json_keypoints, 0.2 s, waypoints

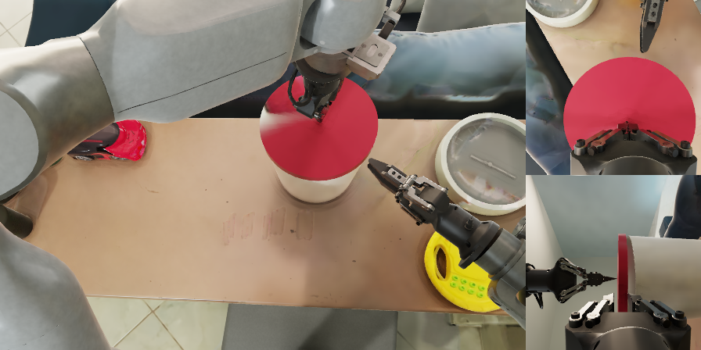R 394 -59 216, 55 84 -5, -3 -4 -100, 22. L 460 33 223, 0 -1 -100, -92 39 0, 0. Camera 156 19 876, 29 13 -95, 15 -98 -9
{"right": {"points": [328.1, -159.3, 222.2, 394.4, -58.2, 237.0, 393.3, -60.1, 194.9]}, "left": {"points": [460.0, 34.1, 342.7, 451.1, 37.3, 222.6, 469.4, 29.4, 222.7]}}

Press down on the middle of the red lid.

{"right": {"points": [325.9, -162.7, 219.3, 391.8, -61.0, 232.6, 390.4, -63.6, 189.6]}, "left": {"points": [459.5, 34.7, 336.8, 450.0, 38.3, 216.8, 468.4, 30.5, 216.8]}}
